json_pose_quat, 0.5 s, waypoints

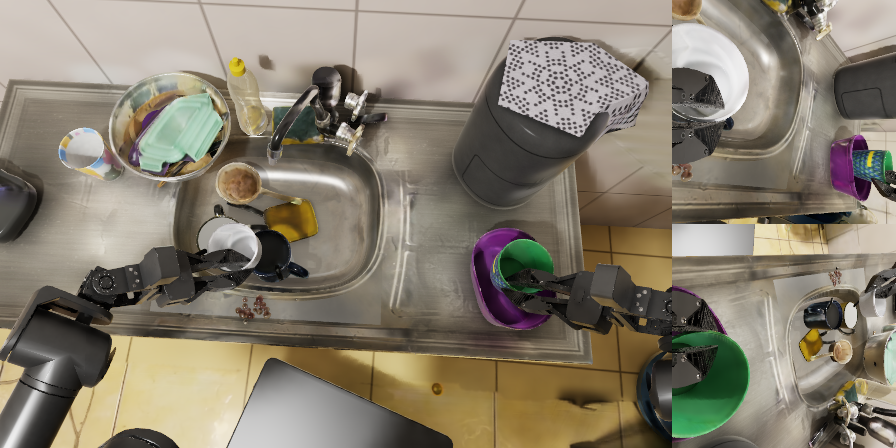R 452 -127 127, 1 72 -69, 100 4 6, 10. L 307 310 98, 56 -59 -58, -76 -64 -8, 9. Camera 198 87 969, 27 12 -96, 40 -92 0
{"right": {"position": [0.452, -0.127, 0.127], "rotation": [0.261, -0.629, -0.672, -0.291], "gripper": 0.010}, "left": {"position": [0.307, 0.310, 0.098], "rotation": [0.162, 0.798, -0.391, 0.429], "gripper": 0.009}}

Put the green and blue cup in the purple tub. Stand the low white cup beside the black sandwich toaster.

{"right": {"position": [0.452, -0.130, 0.086], "rotation": [0.264, -0.632, -0.670, -0.287], "gripper": 0.026}, "left": {"position": [0.239, 0.459, 0.093], "rotation": [0.102, 0.846, -0.281, 0.442], "gripper": 0.000}}
